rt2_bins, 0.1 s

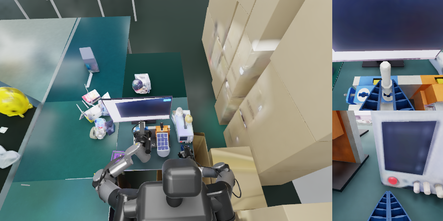R 479 -125 23, 90 26 -34, 27 -96 -1, 0. L 531 173 279, 87 2 -48, 2 -100 -1, 14. Camera -94 36 1450, 55 -3 -83, -5 -100 0

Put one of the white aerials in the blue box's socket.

0 128 128 128 128 128 128 255 128 128 127 128 128 128 255
